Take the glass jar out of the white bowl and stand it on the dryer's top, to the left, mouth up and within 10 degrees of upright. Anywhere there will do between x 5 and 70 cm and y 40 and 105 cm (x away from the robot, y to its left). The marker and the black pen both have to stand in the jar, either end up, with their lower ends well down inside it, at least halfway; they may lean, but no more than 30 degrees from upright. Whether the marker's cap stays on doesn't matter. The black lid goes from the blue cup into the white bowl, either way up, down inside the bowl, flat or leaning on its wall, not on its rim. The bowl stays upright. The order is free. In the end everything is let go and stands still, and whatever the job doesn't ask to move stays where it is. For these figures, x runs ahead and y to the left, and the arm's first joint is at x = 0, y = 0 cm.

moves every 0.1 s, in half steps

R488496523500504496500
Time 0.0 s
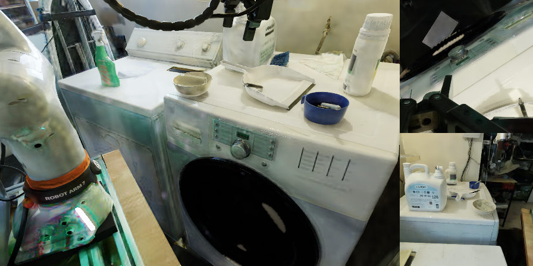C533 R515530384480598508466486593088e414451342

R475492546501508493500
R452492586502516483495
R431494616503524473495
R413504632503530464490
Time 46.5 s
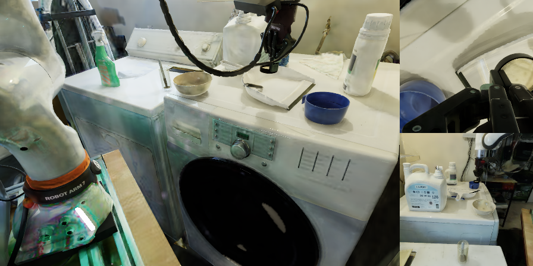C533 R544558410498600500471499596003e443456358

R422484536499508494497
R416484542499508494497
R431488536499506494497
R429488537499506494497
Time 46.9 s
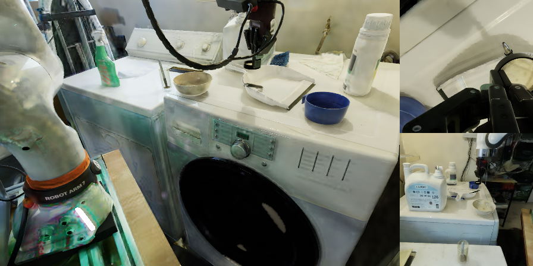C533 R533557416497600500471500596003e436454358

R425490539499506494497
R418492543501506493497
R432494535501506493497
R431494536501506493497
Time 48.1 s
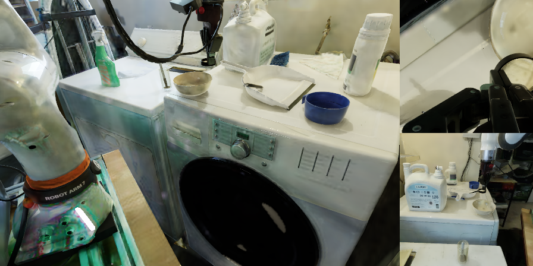C533 R502558435497600499471500596003e421452358

R437524535501508493497
R431532540501508493497
R445526533501508493497
R454542528503506494497
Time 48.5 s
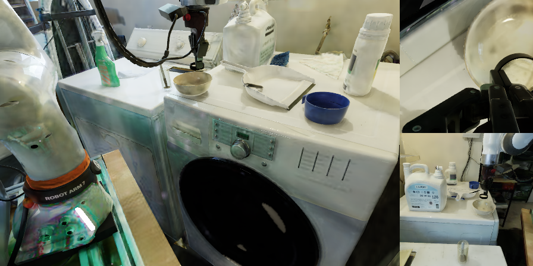C533 R493563440497600499471501596003e419452359

R462556523503506494497
R466568521503506494497
R475572516502506495497
R484568513500506496497
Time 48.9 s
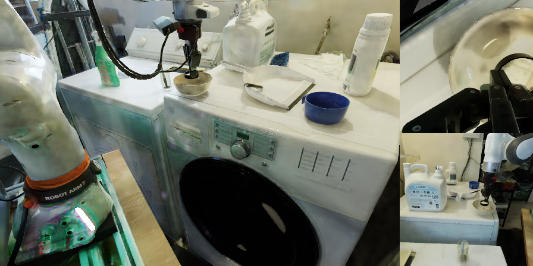C533 R487572442498600500472500596003e420452360

R496558509500506496497
R504542507500504496497
R507534508501504493497
R507528508501504493497
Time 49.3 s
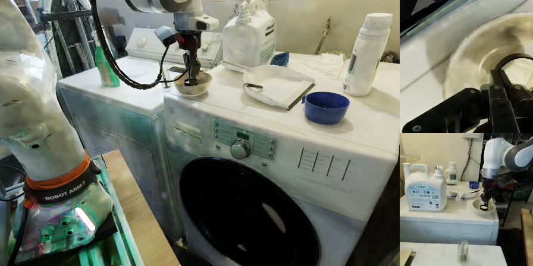C533 R487578443497600500472499596003e424452362

R506526506500504491497
R505526504499504494497
R505520504499502494497
R503518505499502494497
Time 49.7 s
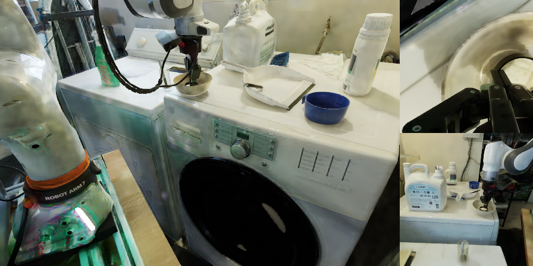C533 R487581443497600500473499596003e426453362

R506518506501502493497
R506520506500504491497
R505516504500504491497
R503512505499504494497
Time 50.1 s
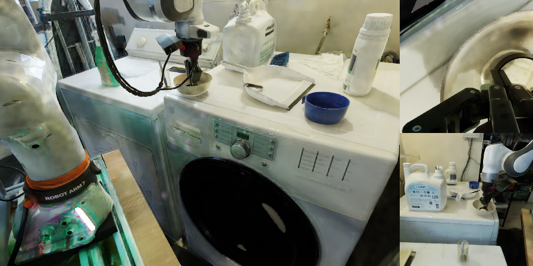C533 R487583443497600500473499596003e427453363

R501506506499502494516
R503504505501502493516
R504502507501502493515
R503502505501502493505
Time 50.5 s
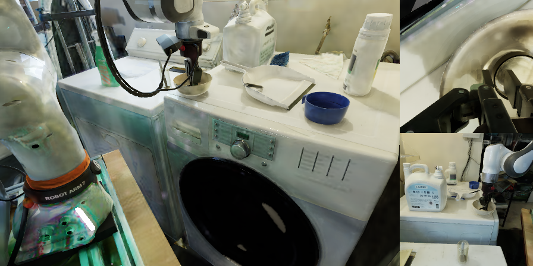C533 R487584443498600500473499596019e427453363

R500504504499502494500
R499504503
hold
hold
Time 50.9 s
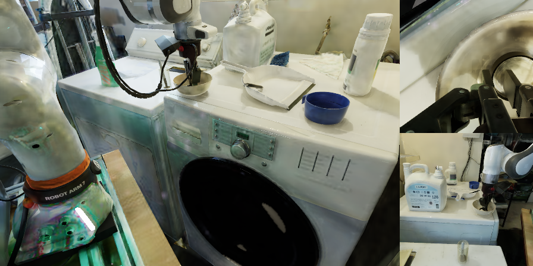C533 R487584443500600500473500596018e427453363

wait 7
R502476499
R502454499
R502422499
R499396498
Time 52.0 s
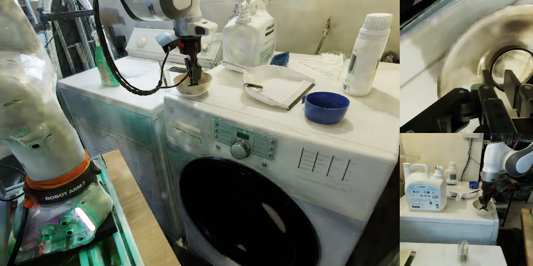C533 R488580444502600500474501597018e425453362

R509366488503486494500
R520348478507472484500
R543356458511460478500
R558370440512454473500
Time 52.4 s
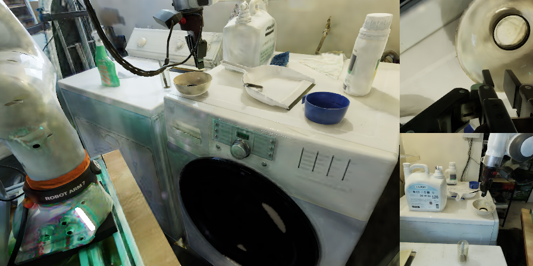C533 R496561442512599504463501593018e414451356

R571408426516450471504
R581438419519448471500
R589470417523446471505
R594490418523446471500
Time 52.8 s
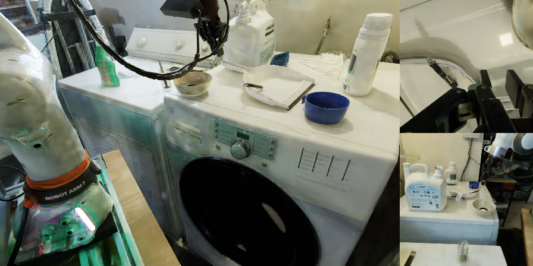C533 R511551431525595517442500581023e407451349

R591506425522450474500
R583514431520456478500
R566518450516466484500
R554520466514472488500
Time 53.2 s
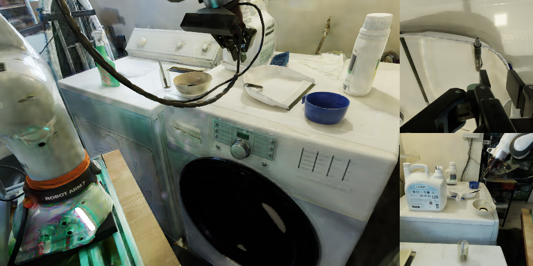C533 R524553419530590531428500569024e411451344

R532514487508480493500
R514508501504488495500
R505500509504492498500
R500494512504494498500
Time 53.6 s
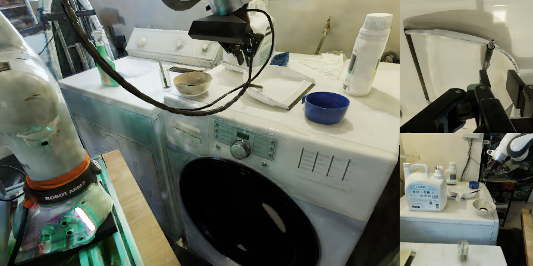C533 R527555417530589534425501566024e414451344

R500494509504494498500
R503494505504494498500
R503494505
R504496503
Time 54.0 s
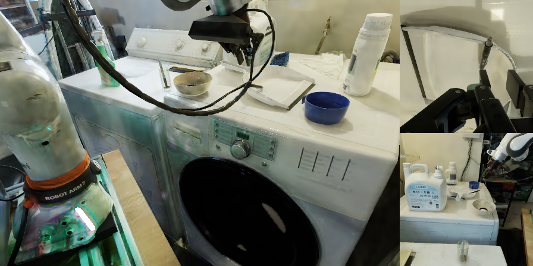C533 R527554418530589535423500564024e414451344

R502496504
R501496502
R501496502
hold
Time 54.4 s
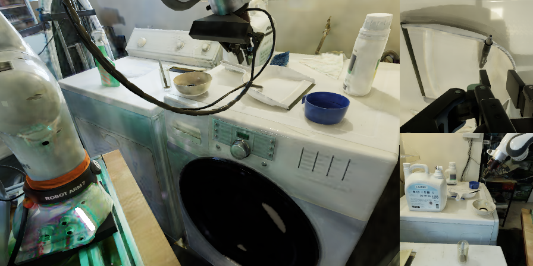C533 R527554418530588536423500564024e414451344

hold
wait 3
R502526504
R507550508
R511570512
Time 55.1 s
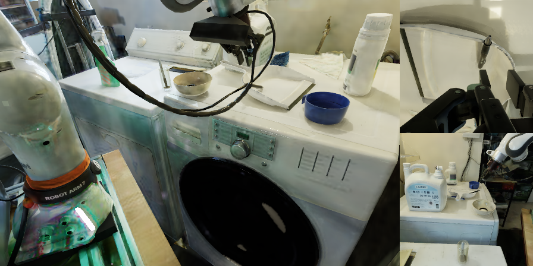C533 R528556419530588537423499564024e416451345

R513578511
R512574509
R510558506
R509544504
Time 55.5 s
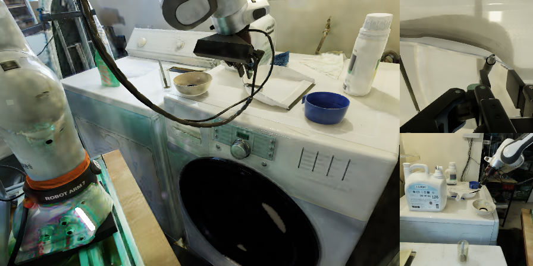C533 R528566420529589536423499564024e423451349

R509534504
R509528504
R512524505
R511520503
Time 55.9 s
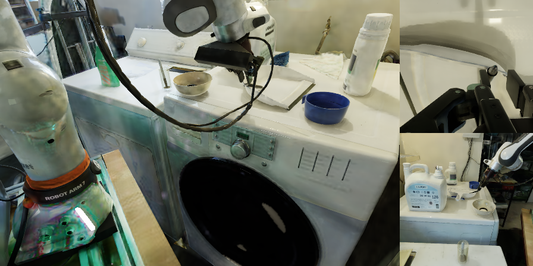C533 R529570421529589536423499564024e426451352

R512520505
R512520505
R510520506
R509516504
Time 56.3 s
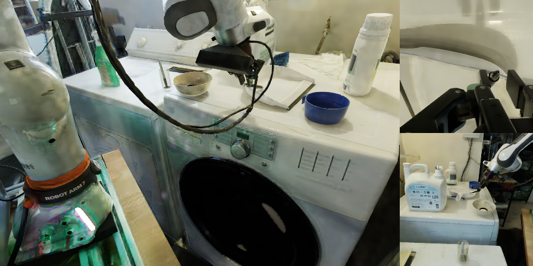C533 R529572421529588536423499564024e428452353

R508512502
R509508500
R509504500
R507504501499500498476
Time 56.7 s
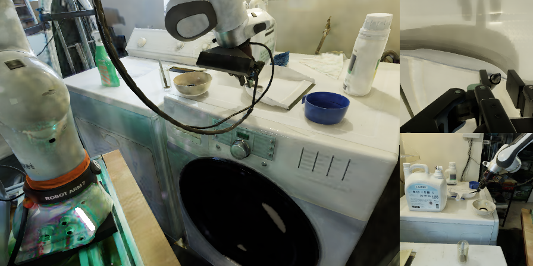C533 R530573422529589536423499564023e429452354

R507502501499500498476
R504504500499500498479
R504504500499500498488
R502502499500500500491
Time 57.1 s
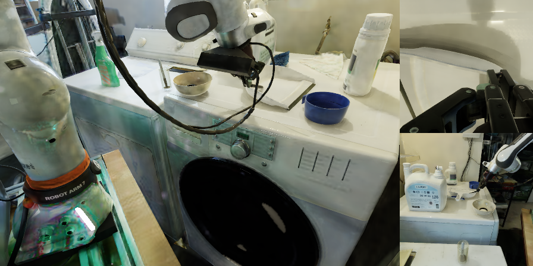C533 R530573422530588536423500564009e429452355

R500502500500500500491
R499502498500500500491
hold
hold
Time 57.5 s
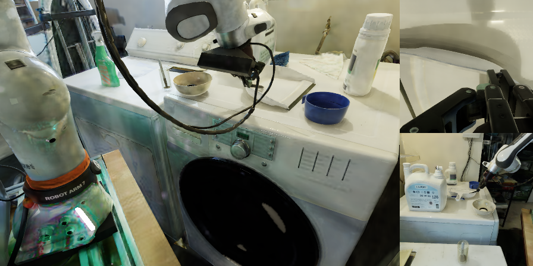C533 R530573422530588536423500564009e429452355

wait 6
R494472494
R490446490
R475402491494508506491
R457364492491518512491
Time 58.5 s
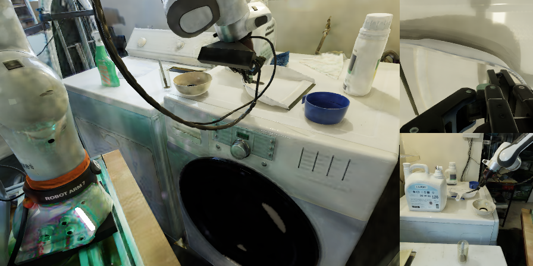C533 R530568422530589534423501564009e426452352

R429344512484532520491
R409338530478542526491
R397360550471550530491
R398384563467556532491
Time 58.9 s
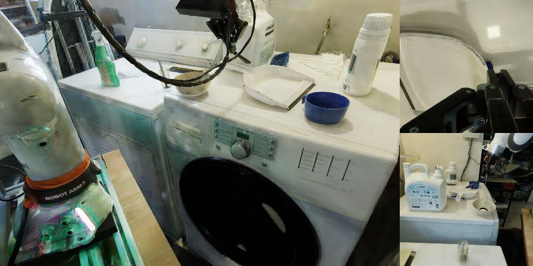C533 R516546431521595523434497575009e412451347

R407414572466558534491
R419434577467560536491
R429452583469560540491
R436462588470560541491
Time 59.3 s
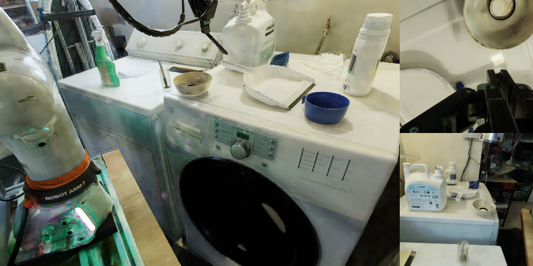C533 R499536444505600507456496590009e414451353

R439470596474560544491
R436474604478560547491
R428476613481560549491
R420476620484558550491
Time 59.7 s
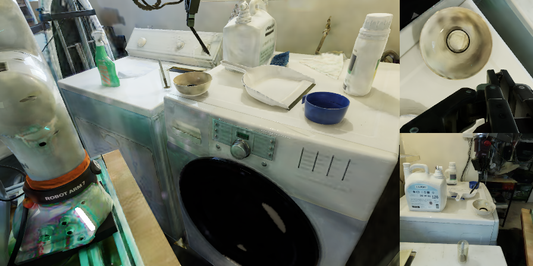C533 R487533460483598501482496598009e427453363

R412480626488558548491
R408482631489556547491
R410488623489550543491
R414490614492546539491
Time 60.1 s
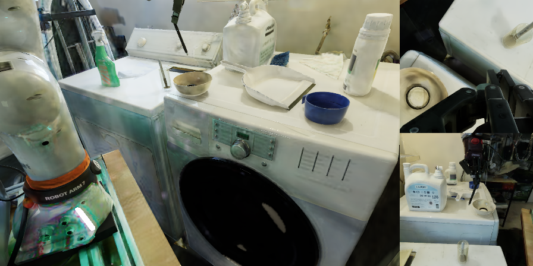C533 R472533481461592508508495600009e437458372

R430494589491536530491
R446496568492528523491
R472494541492520511491
R488490520494514506491
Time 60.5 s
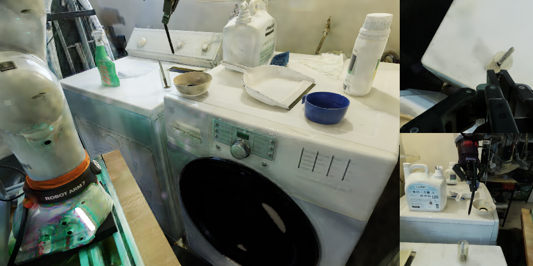C533 R464534491451587511518497598009e441461377

R499488507494512501491
R503486501494510501491
R502486499493510499491
R501488497493508499491
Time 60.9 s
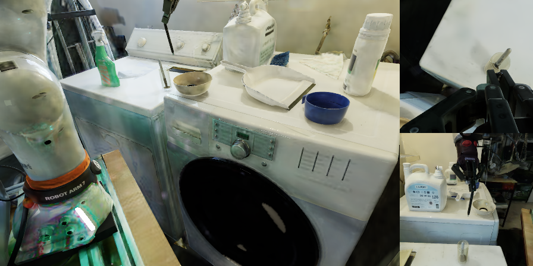C533 R464534492451587512521498598009e442461378

R501490497496506500491
R501494493496504500491
R502498492
R501498490
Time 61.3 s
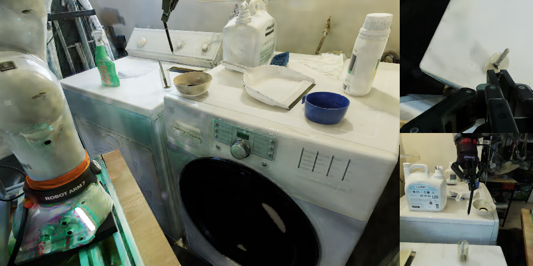C533 R464533493451586512523499597009e442461378

R502500492
R503500494
R502500495
hold
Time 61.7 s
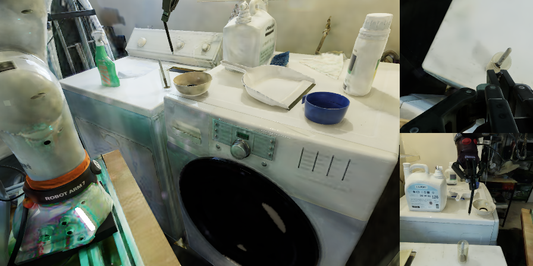C533 R464532492451586512523500597009e442461377

hold
hold
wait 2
R486502519500504504491
R471502539503510510491
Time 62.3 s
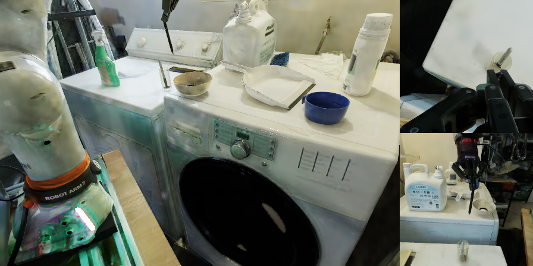C533 R463532492451587511524501597009e442462378

R455508559504516516491
R447514577508522523491
R447530582510522522491
R450546580510522522491
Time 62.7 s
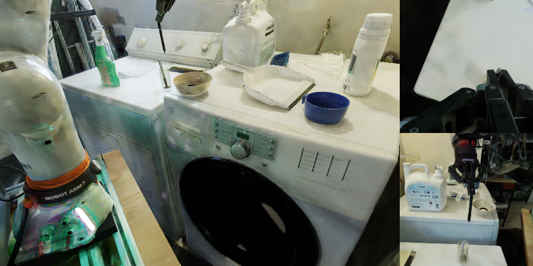C533 R456534500445582517531501595009e443463380

R464558559506516515491
R476564539505512509491
R486564524503508505491
R491560516505508504491
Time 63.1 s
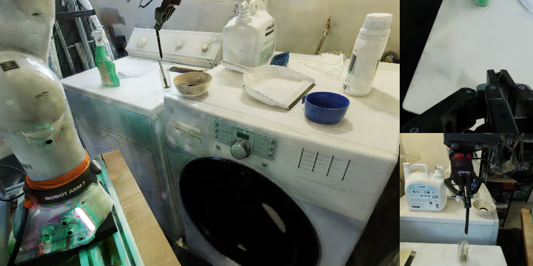C533 R453542505442579520535502594009e445465383

R492558511504506503491
R494558510505504502491
R493560508505504502491
R493562508507502501491
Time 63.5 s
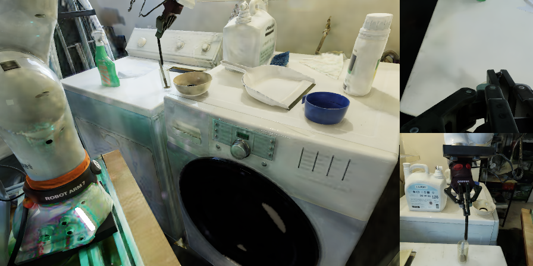C533 R453550505442579520536503593009e446467384

R494568506507502501491
R493574504507502501491
R493576504507502501491
R495572503507500501491
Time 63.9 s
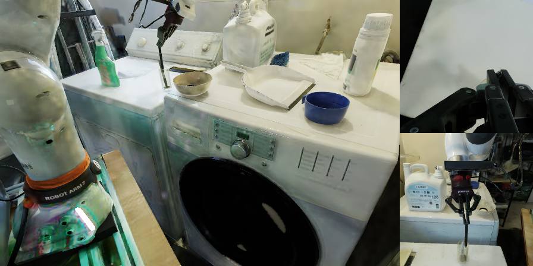C533 R453559505442579520537503593009e448468386

R495562503507500501491
R497554504506502499491
R497546504506502499491
R497540504506502499491
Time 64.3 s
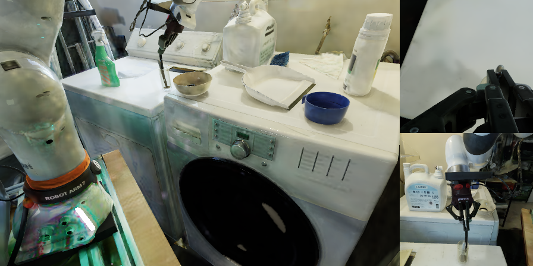C533 R453565505442579520536503593009e449470387

R497536504506502499491
R497530504506502499491
R497528504506502499491
R499528503506502499491
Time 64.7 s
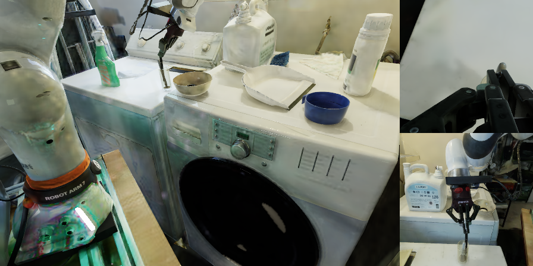C533 R452568505442579520536503593009e450471388

R499532503506502499491
R499528503
R499524503
R497518504
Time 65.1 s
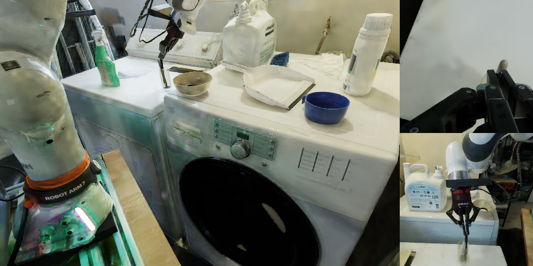C533 R452570505442578521537503593009e450471388

R497514504
R498512501
R499506498502500499522
R501500497502500499522
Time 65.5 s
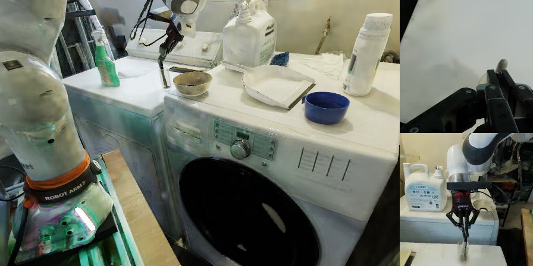C533 R452572506442578523537501593013e450471389

R501496497500500500522
R501496497500500500513
R500496496
R498496496
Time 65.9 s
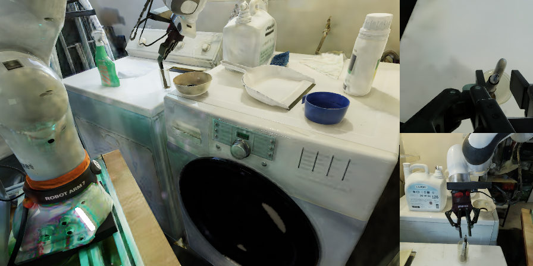C533 R452572506442578523537500593031e450471389

R498496496
hold
hold
hold
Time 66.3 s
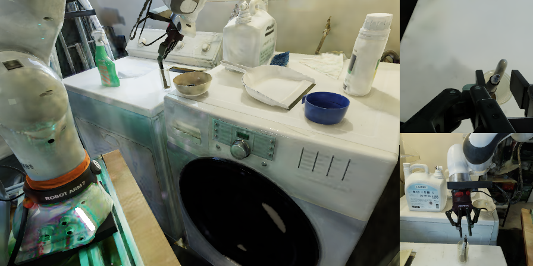C533 R452572506442578523537500593031e449471388

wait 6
R515484494
R528470489
R548446480
R563428477
R570418477
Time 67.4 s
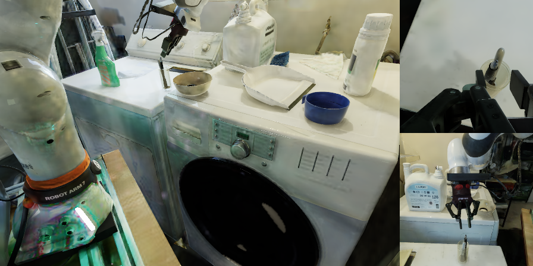C533 R458565503442578523538501593031e449469386

R572418476
R558434482
R550448486
R531472494
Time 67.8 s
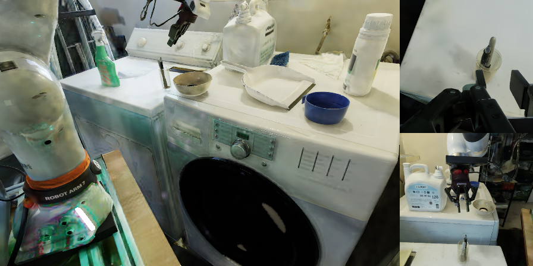C533 R467555499442578524538500592031e449467383

R518488499
R510498501
R508500502
R508502502
R508502502
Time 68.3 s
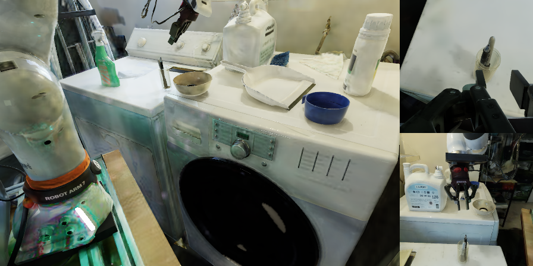C533 R467554499442578524538500592031e449467382

R509502504
R509504504
R507504505
R505504504
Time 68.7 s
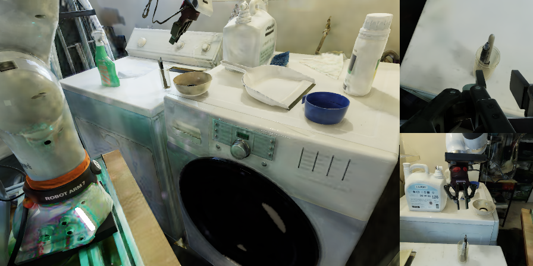C533 R468554499442578523537500593031e450468383

R502504504
hold
hold
hold
